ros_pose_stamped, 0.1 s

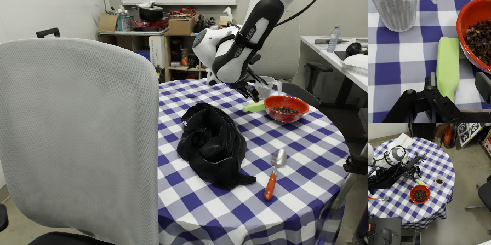R 503 -432 62, -49 -49 -72, -77 63 9, 55. Camera 401 402 439, 37 -77 -52, -90 -43 -1
pose: {position: {x: 0.5027, y: -0.4315, z: 0.0621}, orientation: {x: 0.410, y: -0.832, z: 0.123, w: 0.354}}
gripper: {position: 0.0546}

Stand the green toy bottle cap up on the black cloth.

pose: {position: {x: 0.5059, y: -0.4331, z: 0.0630}, orientation: {x: 0.412, y: -0.827, z: 0.127, w: 0.360}}
gripper: {position: 0.0547}
